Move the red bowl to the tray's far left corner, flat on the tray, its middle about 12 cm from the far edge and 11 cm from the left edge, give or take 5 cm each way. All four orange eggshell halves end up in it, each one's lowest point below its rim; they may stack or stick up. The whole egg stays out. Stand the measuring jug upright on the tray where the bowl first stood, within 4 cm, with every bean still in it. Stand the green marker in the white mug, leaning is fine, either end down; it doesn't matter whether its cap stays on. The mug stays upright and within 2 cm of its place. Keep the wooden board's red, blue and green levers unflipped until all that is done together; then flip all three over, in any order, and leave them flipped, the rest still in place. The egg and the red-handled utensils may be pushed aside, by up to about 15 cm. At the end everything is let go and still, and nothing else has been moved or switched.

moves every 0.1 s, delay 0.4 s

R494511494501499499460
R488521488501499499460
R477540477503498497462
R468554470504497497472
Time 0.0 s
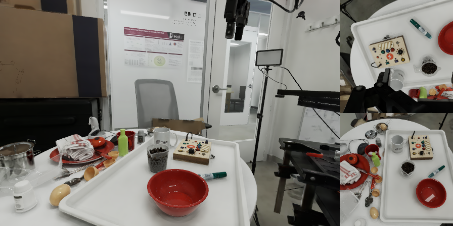C511 R544471377500598518443515419082e650384311

R462566464504496495481
R459572463505496495491
R457575462505496494500
R455576462504496494500
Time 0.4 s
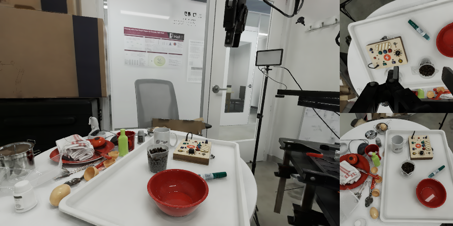C511 R541477373501598519444516419055e646383312

R453576461504497494500
R450576461503497495500
R447576461502497495500
R446578460502497495500
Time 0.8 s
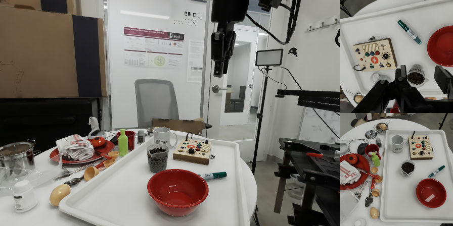C511 R531497361505597525449524417041e631380318

R445579460502497494500
R445580459502497494500
R448579461503498493500
R451577465505498492500
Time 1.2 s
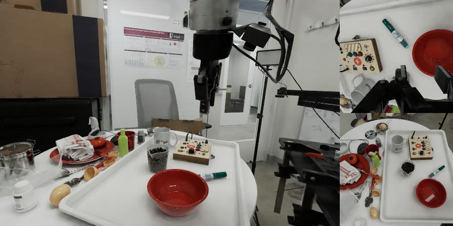C511 R521518349509595530455531416041e608383328

R458566475505499494500
R464557482505499496500
R474541495504500498500
R482529504504501499500
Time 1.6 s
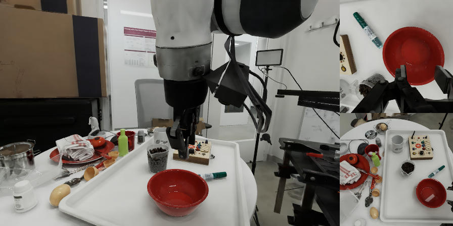C511 R510537337511594532461533414041e585392336

R488515508503501500500
R491506508503501500500
R492501506503500501500
R493499505503500501500
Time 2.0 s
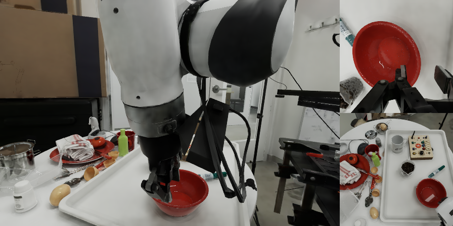C511 R501556328516593533464537414041e567408336

R494499505503500501500
R495499505503500501500
R496500504503500500500
R498501502
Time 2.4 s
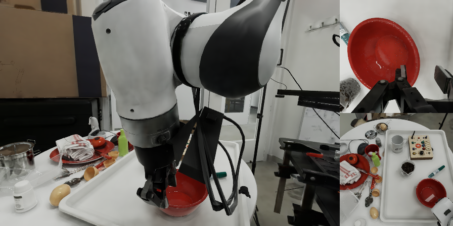C511 R500559329516593533464537414041e564411337

hold
hold
hold
hold
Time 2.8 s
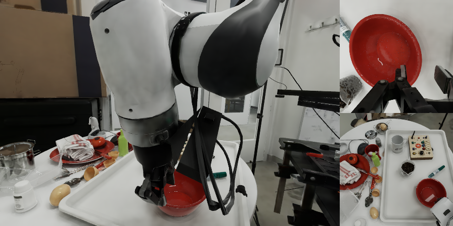C511 R498559330515592535464538415041e564411337

hold
hold
hold
R501510504
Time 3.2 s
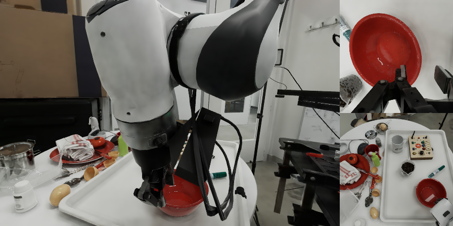C511 R498559330516592536464539415041e563412336

R502522507
R503530509
R502534509
R501534506
R500531505498501502500
R498521502498501502500
R496512499498500502500
R495505496498500502500
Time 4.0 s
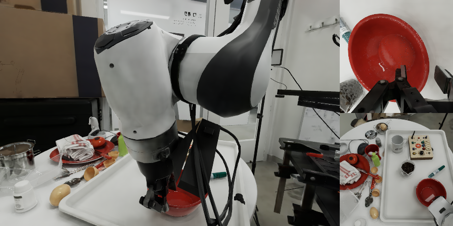C511 R500566334517591538465541416041e561416337

R495502495498500502500
R496501496498500502500
R497501496498500502500
R498501497
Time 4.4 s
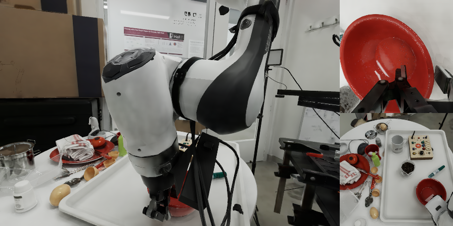C511 R501572336518591538464542417041e558420338

R500501498
hold
R502501499
R502500500
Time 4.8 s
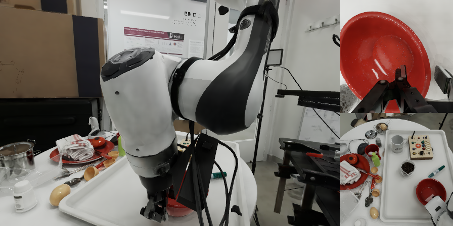C511 R500572335516591537464540416041e558420338

R502500500
R502500500
R502499500
hold
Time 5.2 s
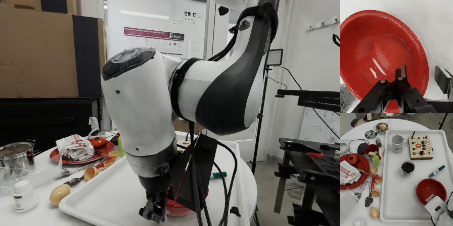C511 R499573335516592536463539416041e558420338

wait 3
R500499500500500500460
R500499500500500500460
R500499500500500500461
R500499500500500500471
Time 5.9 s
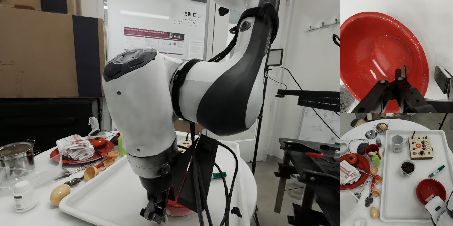C511 R500573335516592536463539416041e558420338

R500499500500500500480
R500499500500500500489
R500499500500500500495
R500499500500500500495
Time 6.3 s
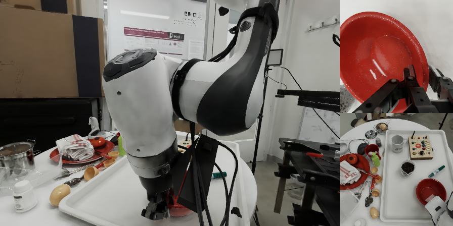C511 R500573335516592536463539416015e558420338

R500488500500500500495
R500478500
R492472502
R485469503
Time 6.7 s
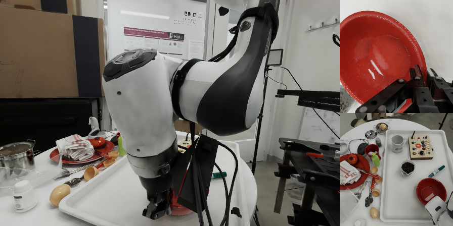C511 R500573335516592536463539416005e558420338

R467474506
R450480510499499497495
R432489512499499496495
R422499513499500496495
R426511510498500496495
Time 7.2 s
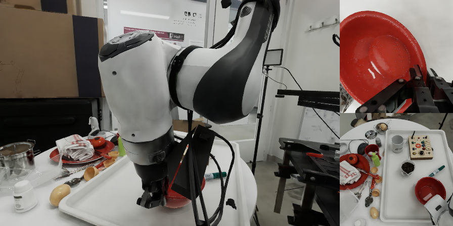C511 R496567335513592536462539416005e560418337

R434519507498500495495
R453526504498500495495
R467528502499500495495
R481530500499500496495
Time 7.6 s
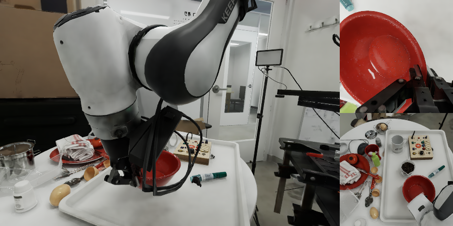C511 R478559340512592537462539416005e558421337

R489529500499500496495
R494527500499500496495
R496525501500500496495
R496519502500500496495
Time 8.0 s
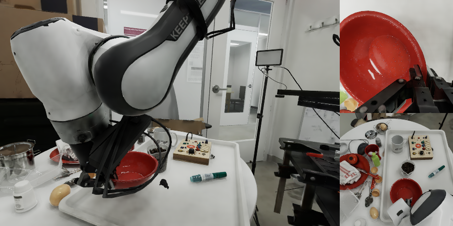C511 R465563342512592536462538416005e552432337

R496513502500500497495
R496508502499500497495
R497505502
R498504502499499497495
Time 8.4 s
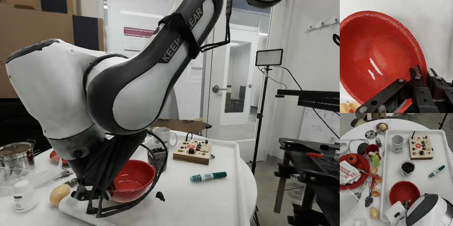C511 R464570341513592536462538416005e550439336

R498504501499499497495
R499504501
R499503500
hold
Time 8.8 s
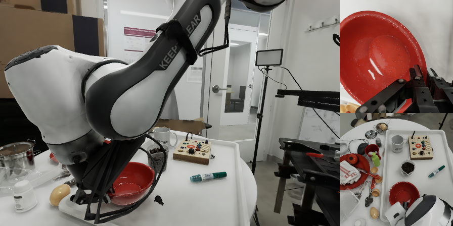C511 R463572341513592536462538416005e549441336

hold
hold
hold
hold
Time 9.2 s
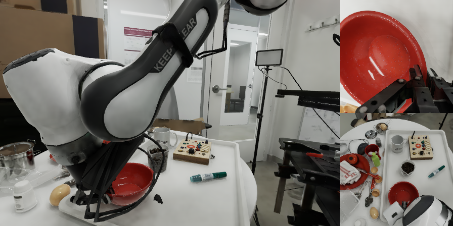C511 R463573342515592535464539415005e549443336

hold
hold
R501499501500501500531
R501499501500501500531
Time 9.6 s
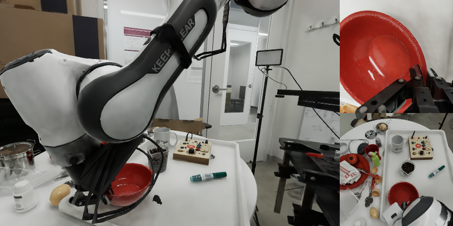C511 R462573341516592535464539415005e549444335

R499487496500500500530
R497474490500500500521
R497468481500500500512
R497465474
R500474474497495499500
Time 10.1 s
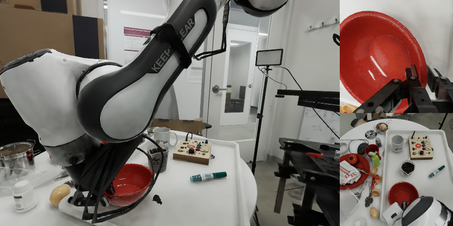C511 R462573341516592536464539415019e549443335

R502483478493491499500
R505491473486481499500
R508495467480473500500
R509498459475467502500
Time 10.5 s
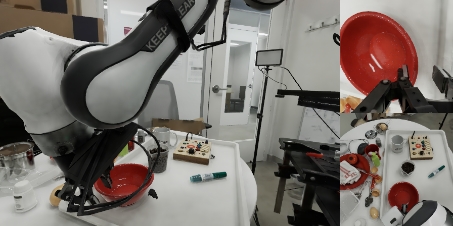C511 R460566336515592535464538415036e549440334

R511499455473463504500
R512498462476467505500
R512498469480472506500
R511498475487482505500
